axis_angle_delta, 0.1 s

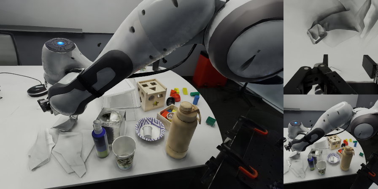R 794 391 140, 47 12 -88, -9 99 9, 62. Camera 231 451 530, 57 -60 -56, -70 -71 4

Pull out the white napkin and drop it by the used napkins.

position: -1.5 -0.5 3.1; gripper: 7.5
